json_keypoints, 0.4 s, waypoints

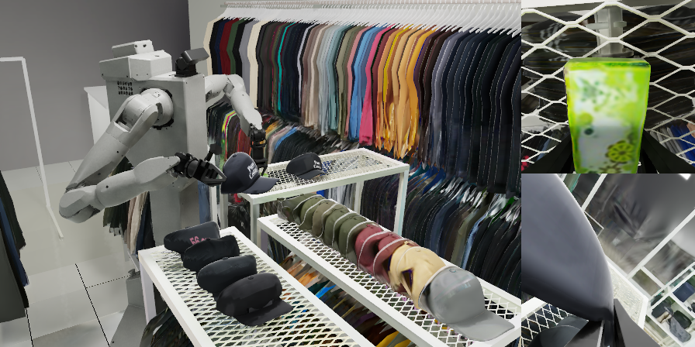R 458 -436 303, 95 -30 -6, -21 -78 59, 7. L 290 339 31, 1 -1 -100, -69 72 -1, 49. Camera 1053 -1716 839, -32 88 -34, 94 34 0
{"right": {"points": [344.2, -399.0, 310.0, 461.3, -424.9, 295.3, 455.5, -446.1, 311.3]}, "left": {"points": [288.3, 340.5, 151.4, 265.6, 364.3, 30.9, 313.7, 314.5, 31.9]}}

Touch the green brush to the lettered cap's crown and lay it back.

{"right": {"points": [344.4, -447.3, 307.7, 459.1, -479.3, 290.0, 454.9, -494.8, 301.9]}, "left": {"points": [291.2, 341.8, 152.6, 260.4, 376.2, 32.0, 327.0, 307.9, 33.3]}}
